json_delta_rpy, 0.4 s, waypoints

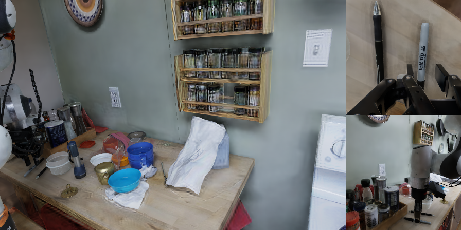R 297 417 27, -1 0 -100, -51 86 1, 36. Camera -84 -610 516, 77 54 -34, 54 -84 -9

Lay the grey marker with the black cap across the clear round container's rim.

{"arm": {"position": {"x": 2.7, "y": 0.0, "z": -10.2}, "rotation": {"roll": 0.2, "pitch": -0.3, "yaw": -0.1}}}
